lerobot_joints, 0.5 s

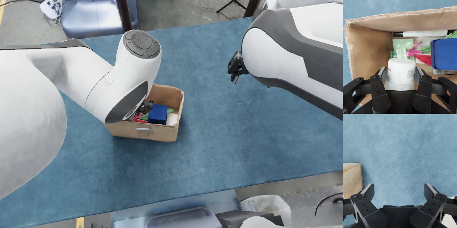R joints 7 -23 -8 -146 -4 123 -26, 407 -264 262, -1 0 -100, -31 -95 0, 85. L joints -17 4 -8 -140 24 139 -70, 442 83 130, 7 24 -97, -32 -91 -25, 49. Camera 148 3 758, 38 -8 -92, -17 -98 1
{"right_j1.pos": 6.9, "right_j2.pos": -22.8, "right_j3.pos": -8.5, "right_j4.pos": -146.1, "right_j5.pos": -3.8, "right_j6.pos": 123.2, "right_j7.pos": -25.9, "right_grip.pos": 100, "left_j1.pos": -16.8, "left_j2.pos": 4.4, "left_j3.pos": -8.2, "left_j4.pos": -139.8, "left_j5.pos": 23.7, "left_j6.pos": 139.4, "left_j7.pos": -69.7, "left_grip.pos": 57}

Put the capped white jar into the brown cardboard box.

{"right_j1.pos": 6.9, "right_j2.pos": -22.8, "right_j3.pos": -8.5, "right_j4.pos": -146.1, "right_j5.pos": -3.8, "right_j6.pos": 123.2, "right_j7.pos": -25.9, "right_grip.pos": 100, "left_j1.pos": -16.9, "left_j2.pos": 13.0, "left_j3.pos": -6.7, "left_j4.pos": -137.9, "left_j5.pos": 28.8, "left_j6.pos": 146.0, "left_j7.pos": -75.3, "left_grip.pos": 11}
